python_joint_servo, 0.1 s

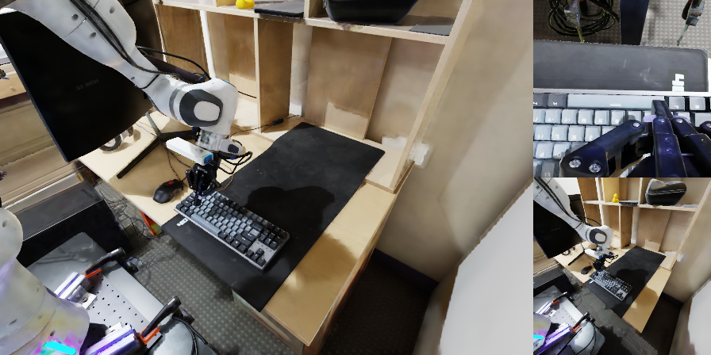R joints 32 28 -31 -123 15 115 -9, 421 10 83, -51 0 -86, 2 100 -2, 0. Camera 104 -475 643, 61 44 -65, 58 -81 -1
arm.servo_j([0.553, 0.483, -0.541, -2.144, 0.262, 2.008, -0.163])
arm.gripper.move(0.000)

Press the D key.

arm.servo_j([0.520, 0.559, -0.506, -2.067, 0.305, 2.005, -0.190])
